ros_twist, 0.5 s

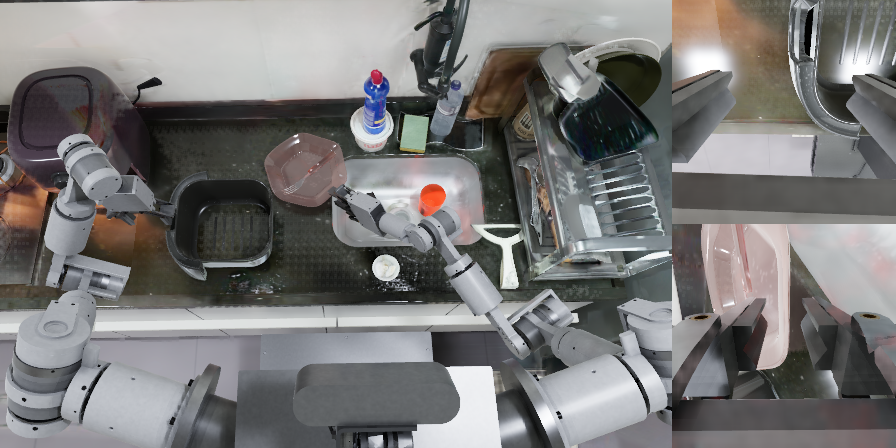R 507 29 58, 57 52 -64, -47 -44 -76, 25. L 392 468 205, -1 -1 -100, -1 -100 1, 74. Camera -14 37 1298, 34 0 -94, -1 -100 0

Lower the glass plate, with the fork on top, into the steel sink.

right_twist: {linear: {x: 0.043, y: 0.042, z: -0.049}, angular: {x: 0.00, y: 0.00, z: 0.00}}
right_gripper: {position: 0.027}
left_twist: {linear: {x: 0.000, y: 0.000, z: 0.000}, angular: {x: 0.00, y: 0.00, z: 0.00}}
left_gripper: {position: 0.074}
